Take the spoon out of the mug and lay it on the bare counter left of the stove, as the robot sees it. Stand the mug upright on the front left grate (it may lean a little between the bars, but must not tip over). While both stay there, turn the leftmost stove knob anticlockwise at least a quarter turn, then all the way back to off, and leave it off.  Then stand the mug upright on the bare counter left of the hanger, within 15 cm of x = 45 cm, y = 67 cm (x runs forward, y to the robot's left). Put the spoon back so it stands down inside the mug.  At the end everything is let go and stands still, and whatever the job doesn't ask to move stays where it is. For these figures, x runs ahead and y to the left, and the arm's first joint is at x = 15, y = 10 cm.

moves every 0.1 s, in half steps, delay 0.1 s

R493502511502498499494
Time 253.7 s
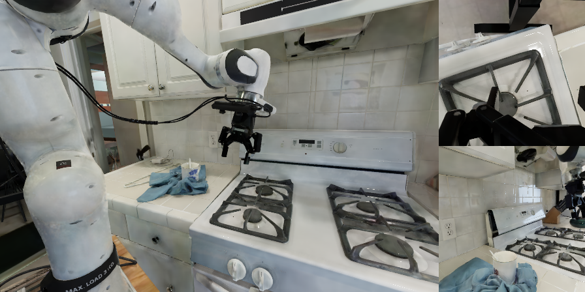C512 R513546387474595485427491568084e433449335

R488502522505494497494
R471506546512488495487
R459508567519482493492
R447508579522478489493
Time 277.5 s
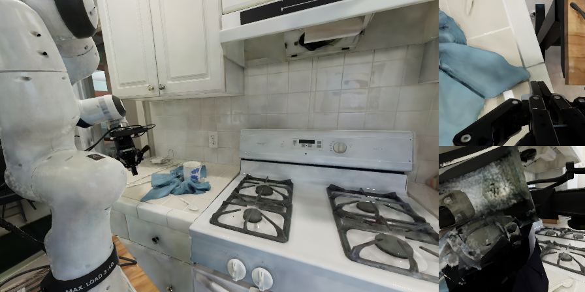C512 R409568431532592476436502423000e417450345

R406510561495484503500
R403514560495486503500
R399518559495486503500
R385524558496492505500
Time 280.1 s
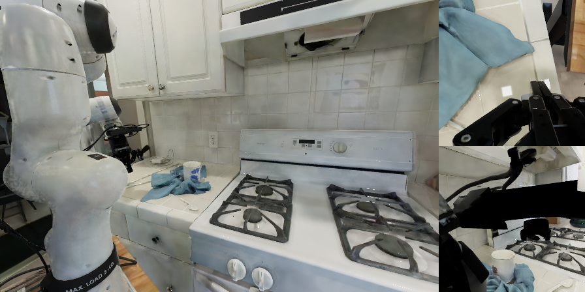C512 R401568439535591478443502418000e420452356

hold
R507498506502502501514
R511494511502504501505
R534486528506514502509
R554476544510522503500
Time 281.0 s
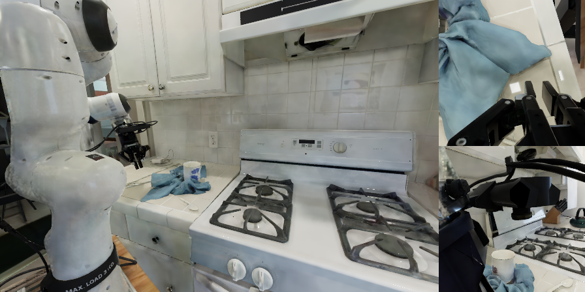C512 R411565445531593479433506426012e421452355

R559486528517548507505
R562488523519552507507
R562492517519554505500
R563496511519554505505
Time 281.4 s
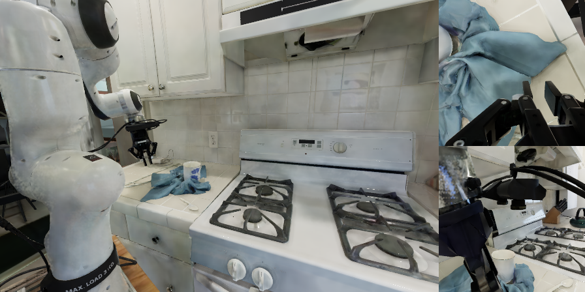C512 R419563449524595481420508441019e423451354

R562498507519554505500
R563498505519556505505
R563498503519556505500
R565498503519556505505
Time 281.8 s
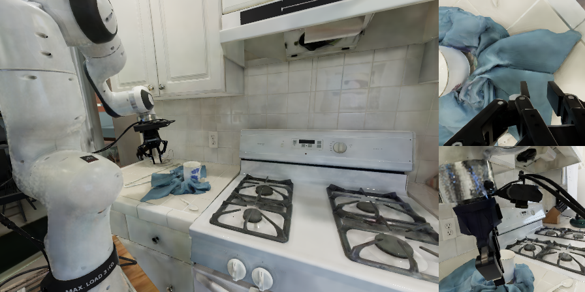C512 R429563452516598486407510464025e423451351

R565500503519554505500
R563500503519554505505
R563500505519556507500
R563500505519556507500
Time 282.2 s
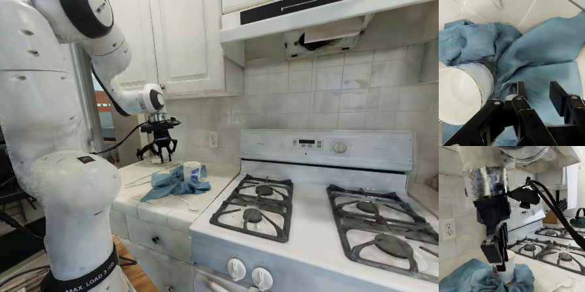C512 R439562454510599493401509490030e424450348

R565502505519556507500
R571506505519554507500
R575508506517554507500
R581514508517554507500
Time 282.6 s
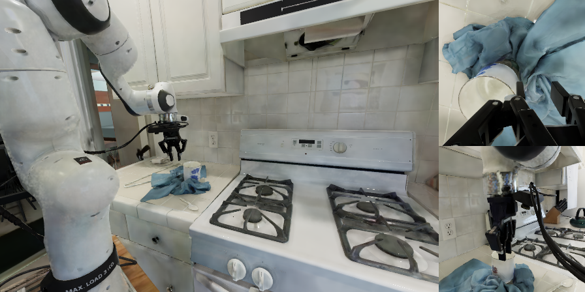C512 R452562456505600503402505520032e425450346

R581518508517552507500
R557516505511538505500
R550520505509534506500
R543520508507530506500
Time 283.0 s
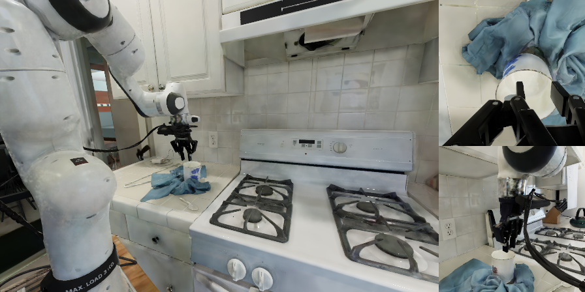C512 R462562457505599510408501538032e426450346

R543522510507530506500
R533522509504524507500
R528524510502520507500
R525522509502518507500
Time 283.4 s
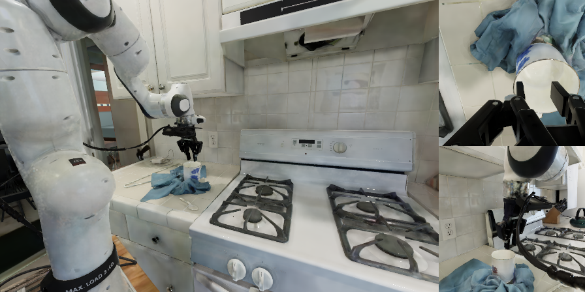C512 R469563458505599514413497548032e428450346

R522522510501516504500
R520520510501516504500
R518520509500514506500
R514520508500512506500
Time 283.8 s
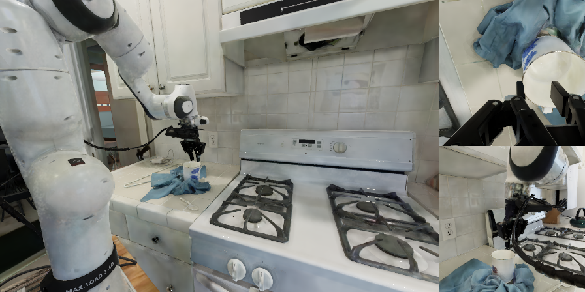C512 R472564458505599516416495553032e429450347

R516518509500512506500
R516518509501512504500
R512518508499510504500
R507518506497508503500
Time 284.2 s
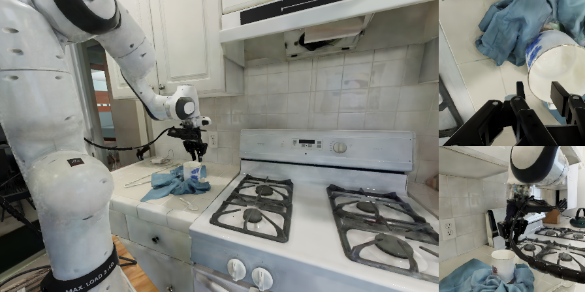C512 R475564459505598518418494556032e430450348

R503518505496508505500
R502516507497506503500
R502516507497506503500
R502516507497506503500
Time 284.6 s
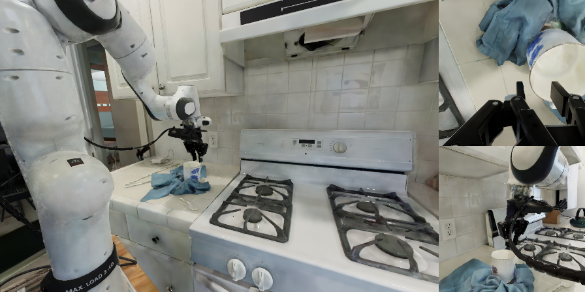C512 R475564459505598518418494558032e430450348

R502514507
R502508507
R502502507
R502498507
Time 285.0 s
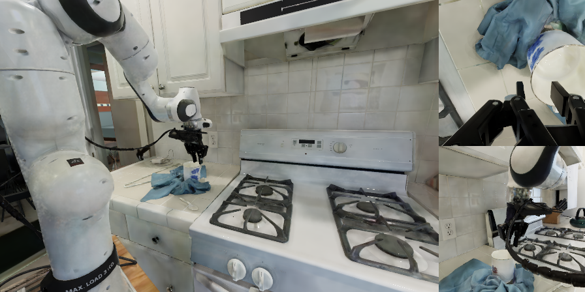C512 R475567459504598517420493560032e431451349

R501496502
hold
hold
R499500496
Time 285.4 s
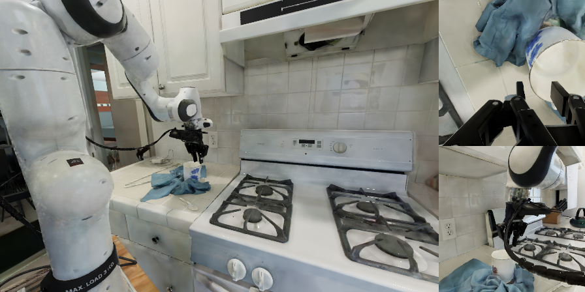C512 R475566460504598517420492560032e432451350

R499500496
R499500496
R499500496
R499500496
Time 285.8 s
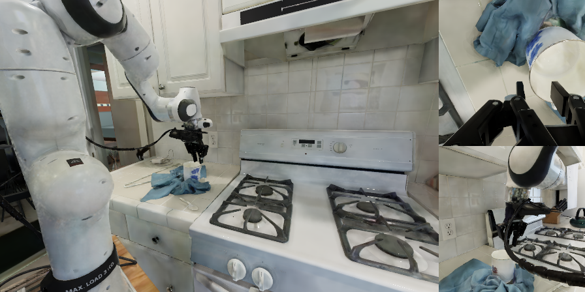C512 R475566460504598517420493559032e432451350

R499500496
R499500496
R499500496
R499500496
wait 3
R497514497502500507500
R495530496505500514500
R495544496506498514500
R494550498507498512500
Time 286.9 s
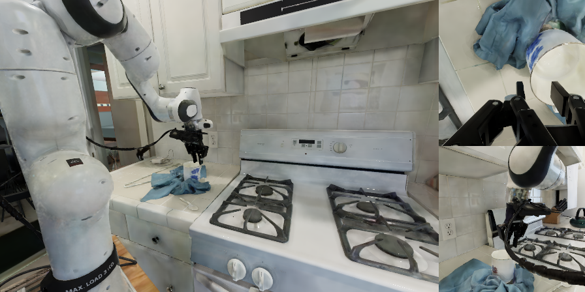C512 R475568459501599517421491560032e432451351

R498548501506498508500
R498542506509498506500
R500536508509498505500
R502526507509498505500
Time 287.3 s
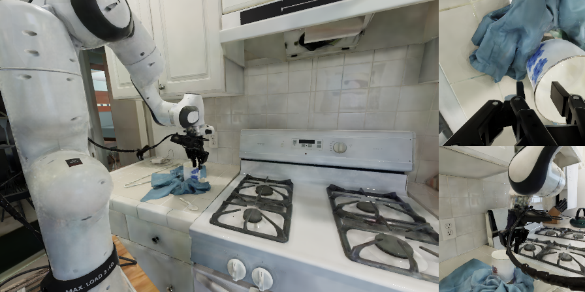C512 R474574458497599516421487560032e434452353

R504524507508498502500
R504524507508498500500
R502526507508498500500
R503526505506498500500
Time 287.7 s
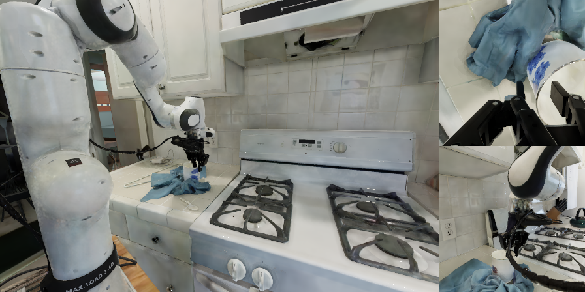C512 R474577458496598517421486560032e436452354

R503520505506498500500
R502514507506500500500
R502510507506498500500
R502508507506498500500
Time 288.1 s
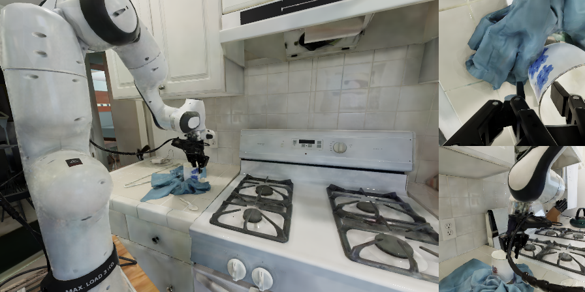C512 R474578458495598517421486560032e436453355

R502508507506498500500
R501508504506500500500
R501508502
R498504499
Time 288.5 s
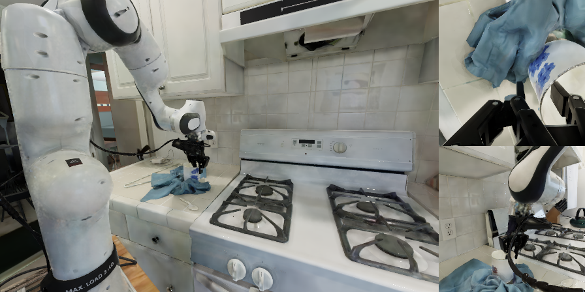C512 R474579459496598519421485559032e437453356

hold
R496498501
R498496501
hold
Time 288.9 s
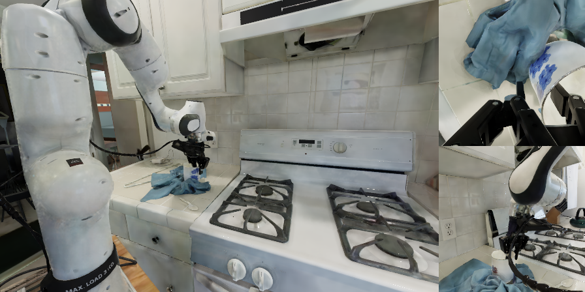C512 R474579459495598520421484559032e437453356

hold
hold
R500498500500500500469
R500498500500500500469
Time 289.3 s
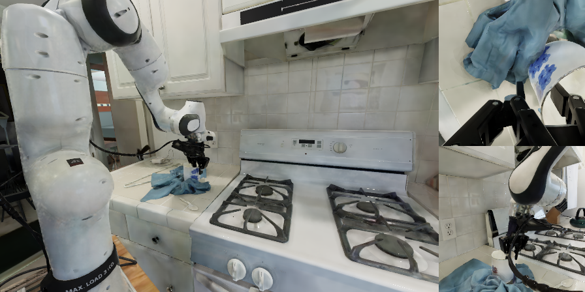C512 R474579459495598520421484559030e437453356

R500498500500500500472
R500498500500500500481
R500498500500500500490
R500498500500500500495
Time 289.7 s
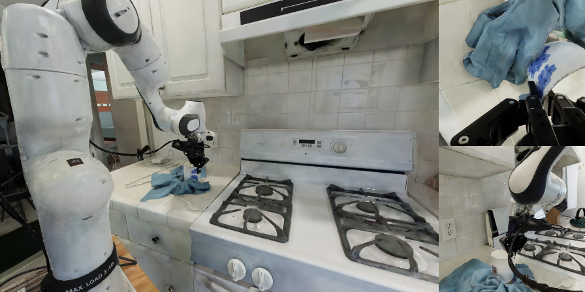C512 R474579459496598520421484559006e437453356

R500498500500500500495
R500500500500500500495
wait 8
R500494500
R501488502
R501466504
R502446509
R503414511
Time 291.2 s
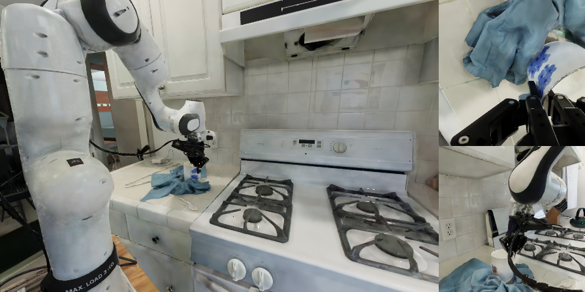C512 R474578460496598521421484559006e436452354

R503390513
R509384505498506501495
R515388492498512501495
R527416468495526503495
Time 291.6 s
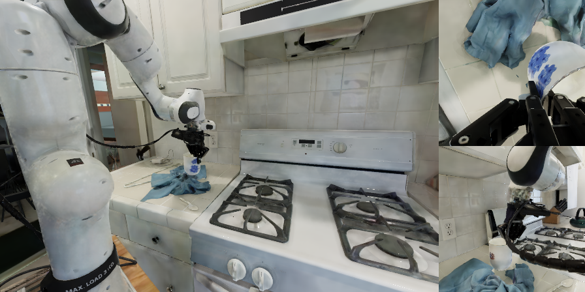C512 R475565461497598521420484558006e432451350

R539440448495536503495
R550464433493544502495
R556480418494548500495
R556490408492552500495
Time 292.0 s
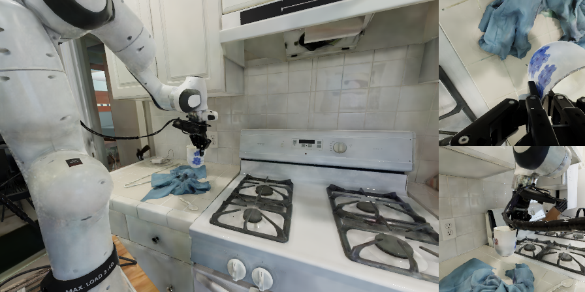C512 R481556456499598522431484570006e428450344

R556494403490552497495
R556496401491552495495
R557498404491550495495
R557502404493548496495
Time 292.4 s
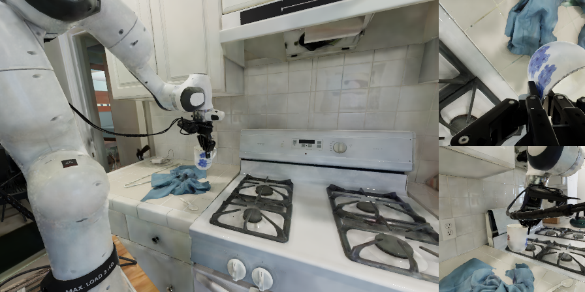C512 R489556444503598519450485586006e425449339

R559504404493548496495
R561506407493548496495
R561508407493546494495
R562508409493546494495
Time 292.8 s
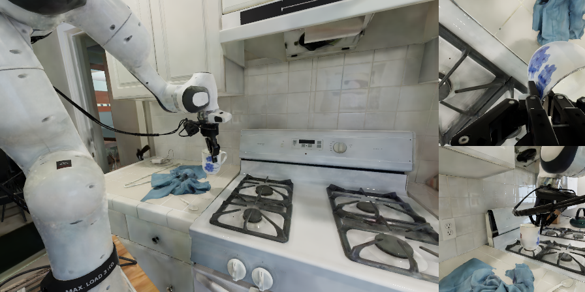C512 R497557432507598516471487595006e422449336

R562508411493546494495
R563508414496546493495
R563508414496546493495
R565510414496546493495
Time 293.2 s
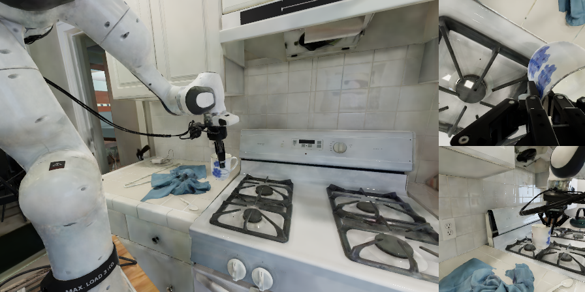C512 R506560418511599511496489599006e421449334

R565510414496546493495
R564512416496544493495
R564512416494544492495
R561520419494540492495
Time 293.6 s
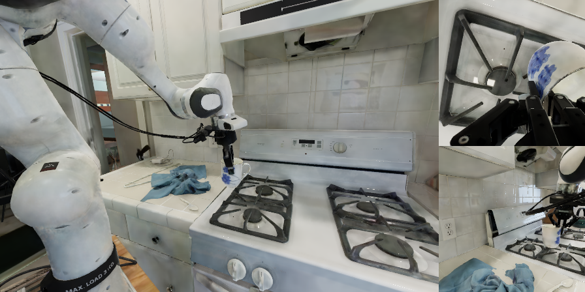C512 R514562407513599507514491599006e421449334

R557524427495536495495
R552528438495530495495
R547528449497526495495
R537522464497518495495
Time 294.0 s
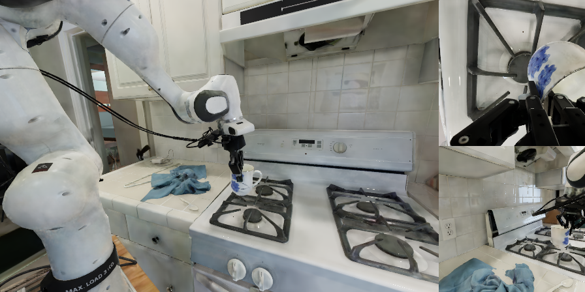C512 R520565397515599504531492595006e421449335

R532522474497514495495
R529520477497510495495
R527520478497508497495
R527518478497508497495
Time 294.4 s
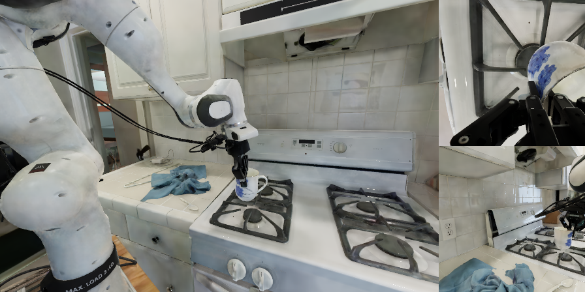C512 R523568393515599503536492593006e424449336

R526518480495508496495
R523514484495506495495
R523514485497506495495
R523514485497506495495
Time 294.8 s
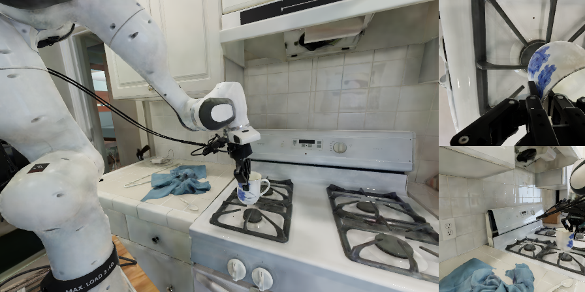C512 R525570391515599502538492592006e426449336

R523512485497504495495
R520510487497504497495
R517506490
R517504492
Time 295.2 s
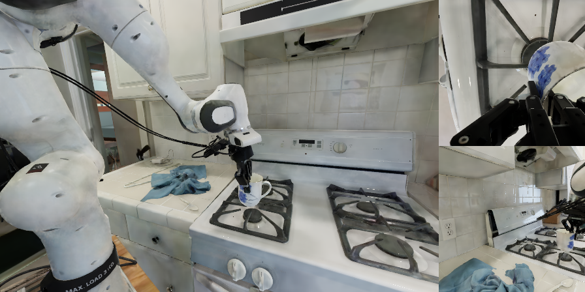C512 R525572390515599502539492592006e426449337

R517502492
R517502492
R516502494
R511502499
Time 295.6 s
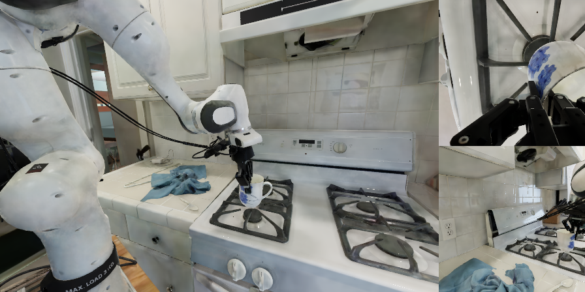C512 R526572389516599501540493592006e427449337

R508500502
R505498505
R503496505
R503496505
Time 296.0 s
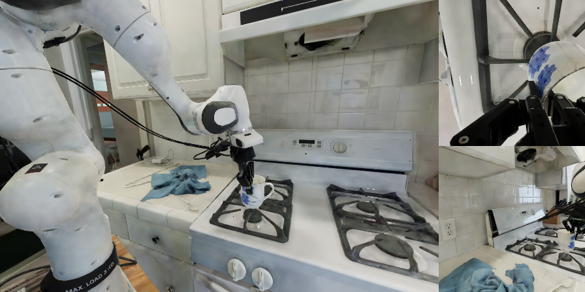C512 R527572389517599500540493591006e428449337

hold
hold
hold
hold
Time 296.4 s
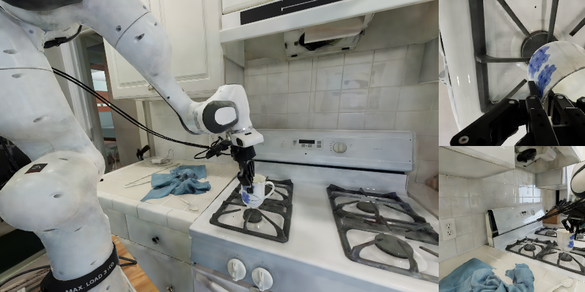C512 R528572389517599500540493591006e428449337

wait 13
R498506499
R496512499
R496512499
R498512499
R498510499
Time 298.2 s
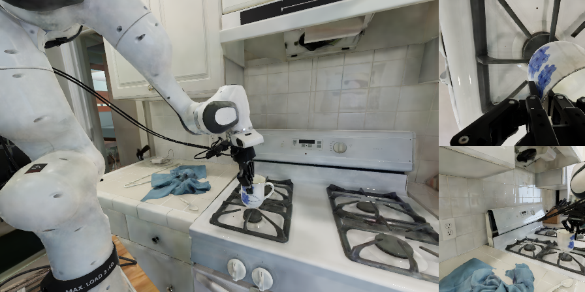C512 R527573389516599500540493591006e428449338

R498508499
R500506500
R500506500
R500506500
R500504500
hold
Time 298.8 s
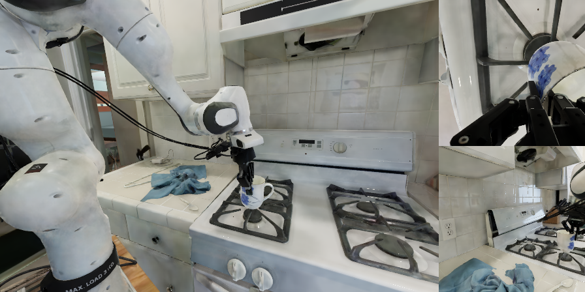C512 R527573389516599500540494591006e429449338

hold
hold
hold
hold
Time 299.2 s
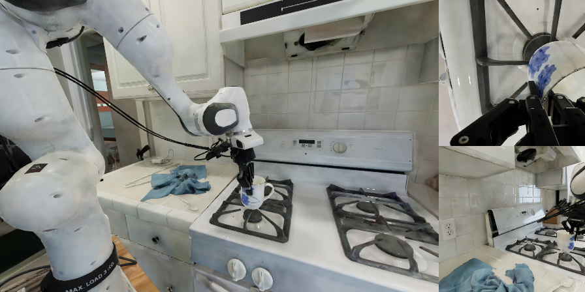C512 R527574389517599500540493591006e429449338

R501500498501500498525
R501498498501500498525
R499498498500500500523
R495498496500500500515
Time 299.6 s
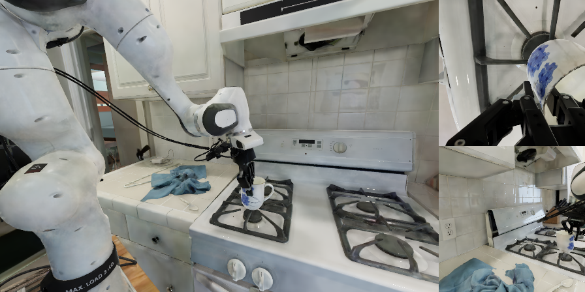C512 R528574389518598501540492591020e429449338

R495490496499502502506
R495480496
R495458496503506503500
R493438494507510506500
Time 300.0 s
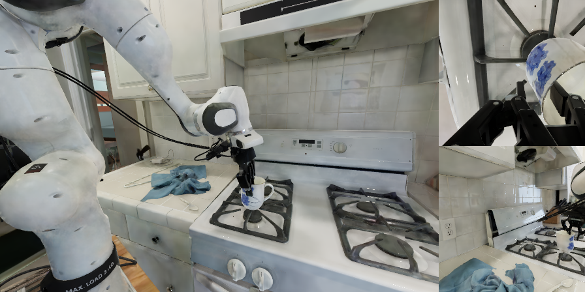C512 R528572389519598501540491591031e427449337

R489430480514516510500
R486426469517522513500
R482450445524526517500
R478472430528528520500
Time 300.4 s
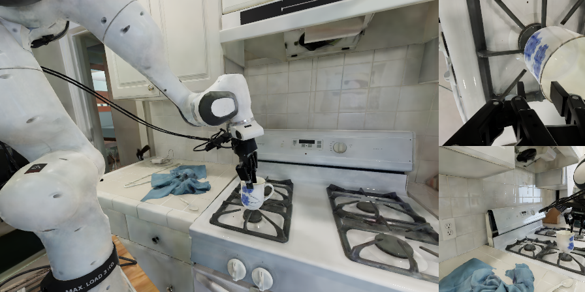C512 R529564386518598505549487586031e422449334

R473498416532528521500
R469514411532528521500
R464520411534530520500
R463520415534530520500
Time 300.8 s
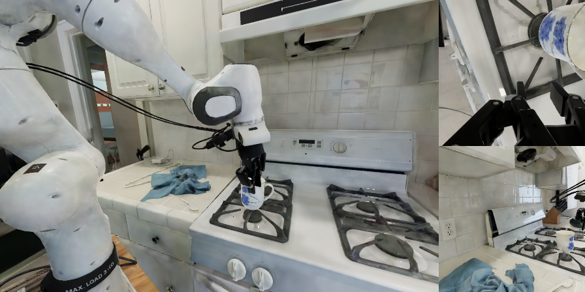C512 R528563373513598516565480573031e417449329

R464516420535530518500
R465516422535528518500
R467516425537528516500
R469516425537530516500
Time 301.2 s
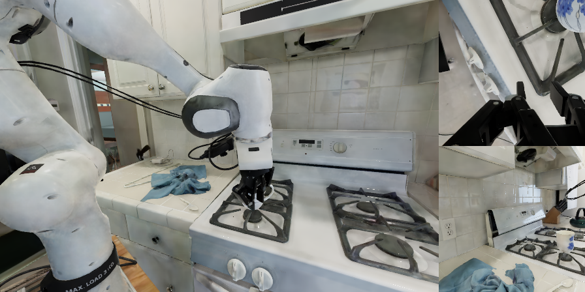C512 R526567358510595528578475557031e415450325

R468520433539532517500
R467524439541532517500
R466536458541532517500
R464546472541532515500
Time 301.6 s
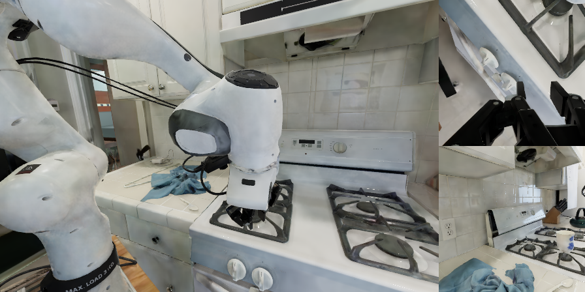C512 R523571345510590542589473536031e414450322

R464560488541534517500
R463570498541534517500
R465576505539534517500
R471578509539534517500
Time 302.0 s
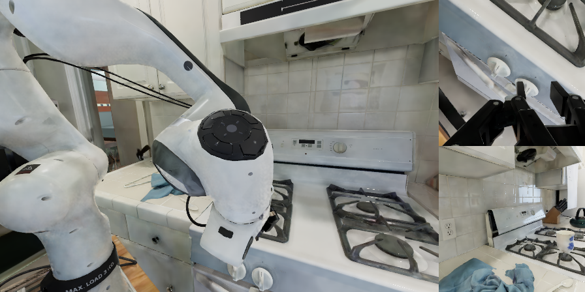C512 R517579341514582556596475513031e418450320

R473580509537536516500
R475580508537536516500
R476580504537536516500
R477580500536536514500
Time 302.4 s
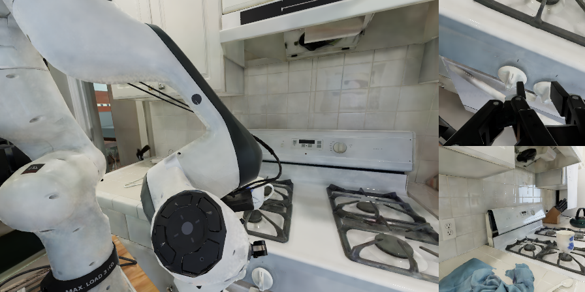C512 R511590342520572567598483489031e430450321

R484582500532534513500
R488582499528532512500
R502580509522526510500
R513574512517520507500
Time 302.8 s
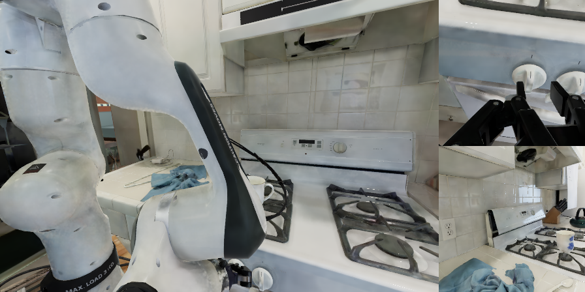C512 R506601344528561574595495469031e448453327

R523564513512514503500
R528552510508510500500
R531538508505506497500
R533528507502504494500
